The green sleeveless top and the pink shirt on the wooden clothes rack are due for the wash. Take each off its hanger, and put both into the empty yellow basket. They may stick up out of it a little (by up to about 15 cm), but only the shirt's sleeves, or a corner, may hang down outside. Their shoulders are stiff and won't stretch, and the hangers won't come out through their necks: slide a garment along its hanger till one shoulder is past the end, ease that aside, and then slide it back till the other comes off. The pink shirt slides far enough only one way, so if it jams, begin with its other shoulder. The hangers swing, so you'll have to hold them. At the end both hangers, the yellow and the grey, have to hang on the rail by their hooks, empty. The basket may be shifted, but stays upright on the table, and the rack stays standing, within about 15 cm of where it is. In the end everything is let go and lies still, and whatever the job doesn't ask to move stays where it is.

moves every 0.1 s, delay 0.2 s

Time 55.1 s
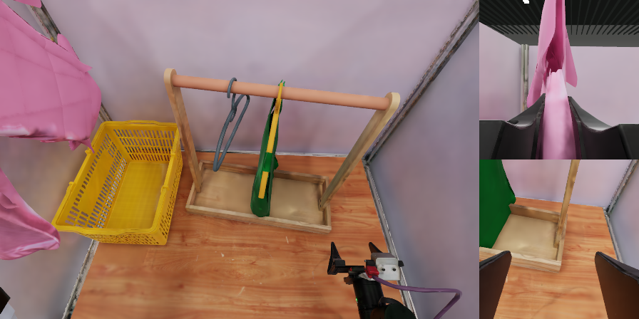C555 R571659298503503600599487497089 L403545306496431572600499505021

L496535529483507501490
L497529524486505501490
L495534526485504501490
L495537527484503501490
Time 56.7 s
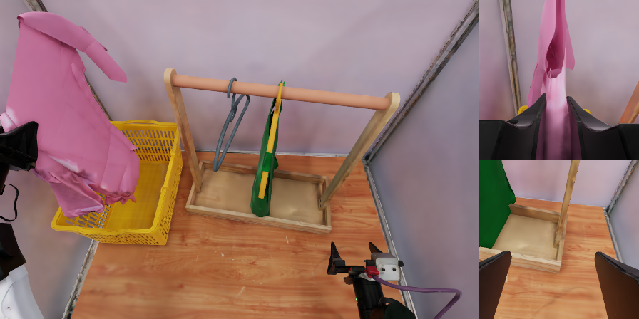C555 R571659298503503600599487497089 L396587335501477597600494497021

L504528521497500506490
L504518515499500506490
L504516511501500507490
L504519510501501507490
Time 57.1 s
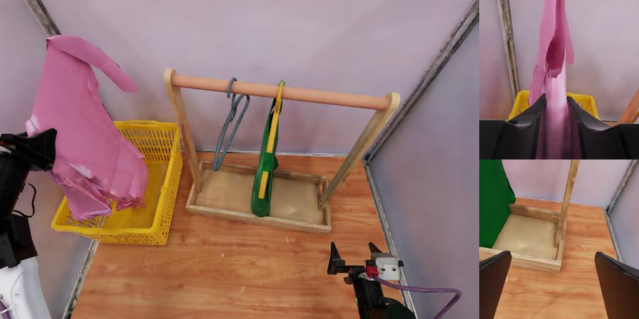C555 R571659298503503600599487497089 L396598341501485599600494498021

L505528512500501507490
L508518507501502507490
L509517503501502507490
L509515498502502507490
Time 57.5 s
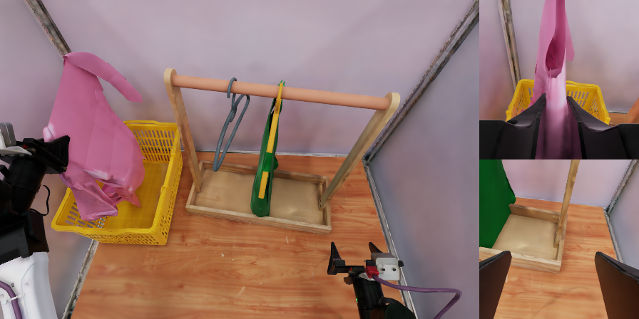C555 R571659298503503600599487497089 L395610346501491600600493499021

L509521497502502507490
L510514497503502507490
L509515497502502506490
L508516497502502505490
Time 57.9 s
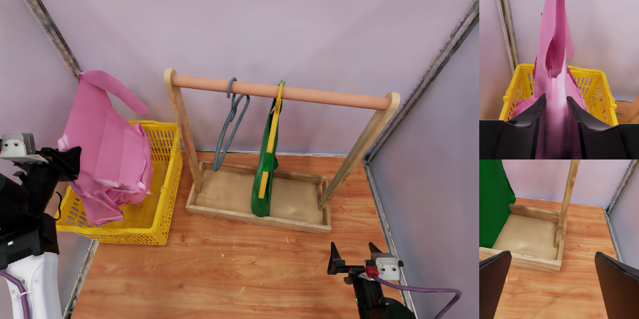C555 R571659298503503600599487497089 L394623346501498600600493499021

L507522496500502504490
L507513496502502505490
L505515497500502503490
L503517496499503502490
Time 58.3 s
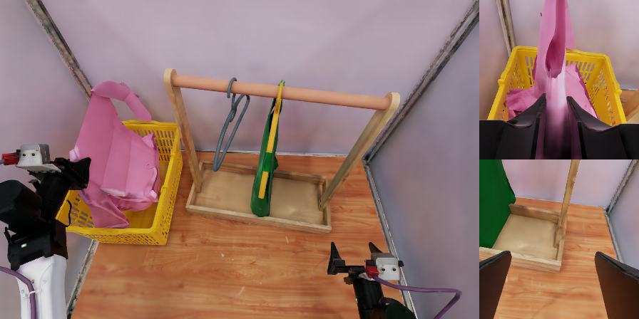C555 R571659298503503600599487497089 L394635346501504600600491499021

L502522495498503500490
L500528495495503498490
L498530496494502497490
L498528496493503496490
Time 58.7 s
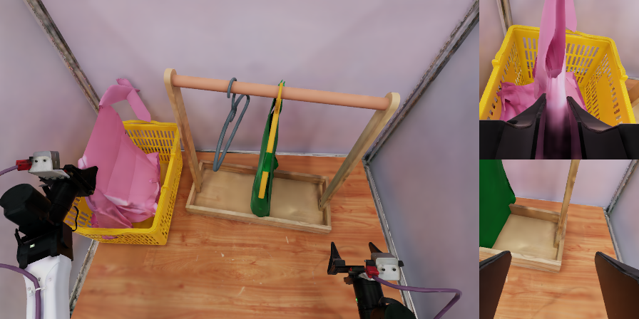C555 R571659298503503600599487497089 L394645346500511599599488501021

L497532499490503494490
L496536500488503492490
L497536501487503491490
L501525500490503493490
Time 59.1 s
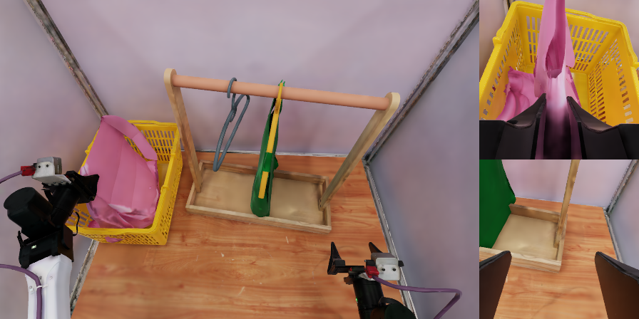C555 R571659298503503600599487497089 L390655345499522598598482505021

L503517500492503494490
L504511500494504495490
L504513501493504494490
L504514501492503494490
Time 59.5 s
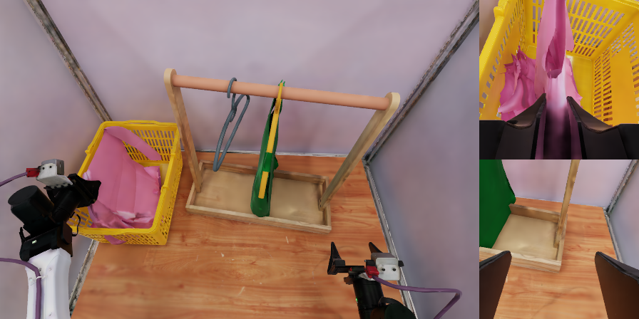C555 R571659298503503600599487497089 L388661345499528596597479508021

L505511501493504494490
L506505501495504495490
L505503500496503495490
L505506500495503495490
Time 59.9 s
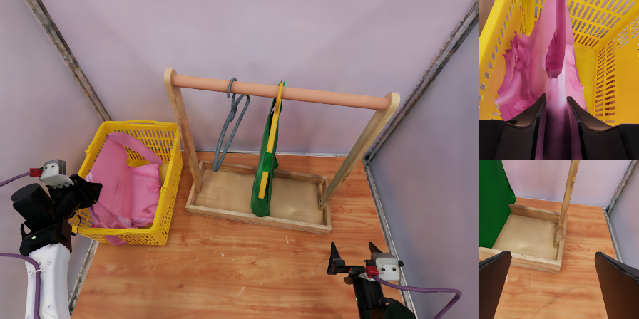C555 R571659298503503600599487497089 L386666346499535594596475510021

L505507500495503495490
L506507500496504496490
L507507499496504496490
L508507498496504496490
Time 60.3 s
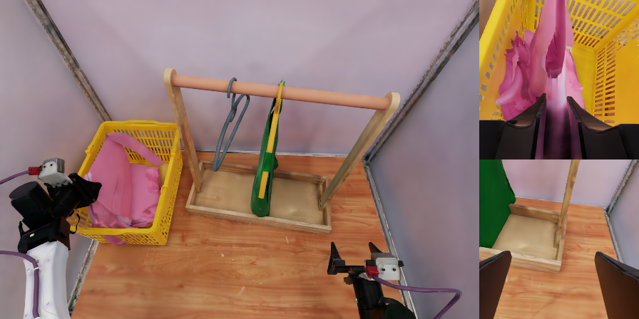C555 R571659298503503600599487497089 L386666346499536593596474511021

L508507498496504496490
L508507498496504496490
L508507498496503497490
L508507498497503497490
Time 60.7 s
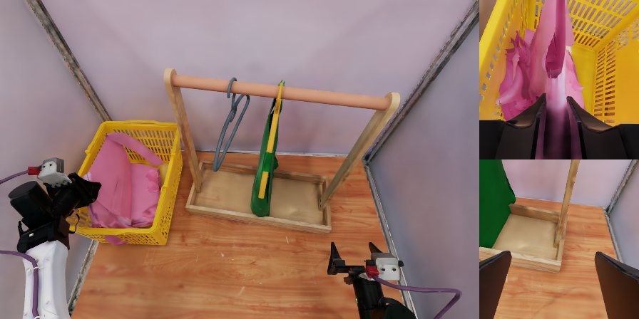C555 R571659298503503600599487497089 L385666346500536593596474511021

L508507498497503498490
L506507498497503498490
L506506498498502498490
L505505499498502498490
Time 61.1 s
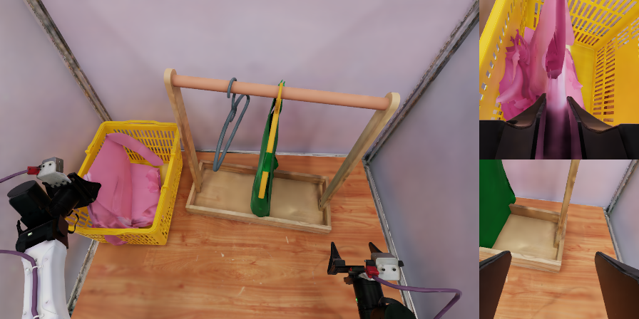C555 R571659298503503600599487497089 L386666346500537593596473511021

L503505499
L501504499
L500503500
L498501500
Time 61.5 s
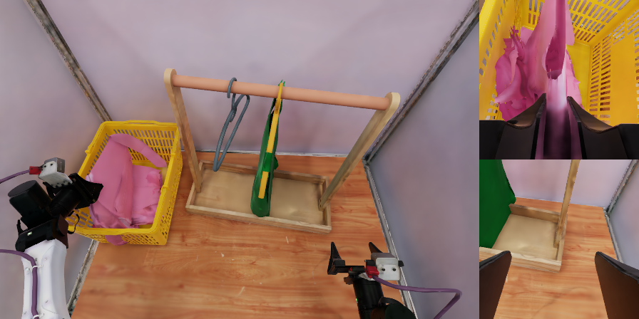C555 R571659298503503600599487497089 L387667345504539592595470509021

L497497502502499502490
L496492503504499504490
L496491503504499504490
L496491503504499504490
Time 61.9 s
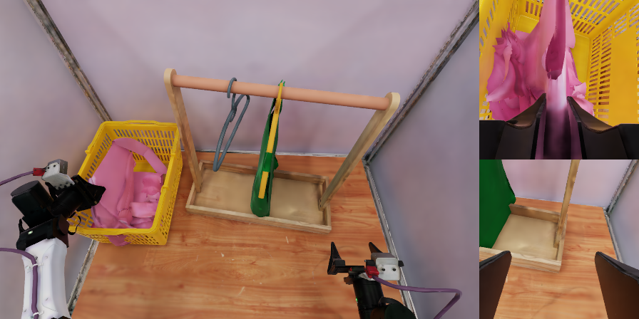C555 R571659298503503600599487497089 L388670345505542590594468510021

L496491503504499504490
L496491503504499504490
L497492503504499503490
L497492503504499503490
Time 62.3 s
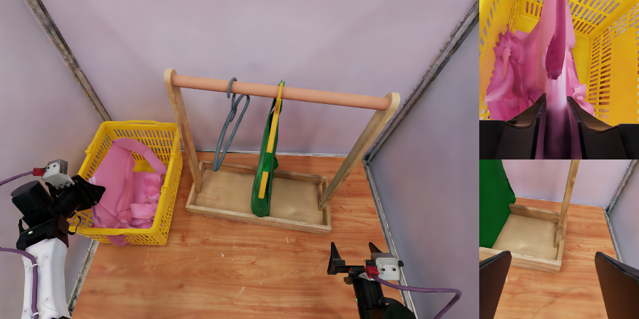C555 R571659298503503600599487497089 L388670345505542591595469510021

L498492502503499502490
L499492501503500502490
L500493500
L501494500
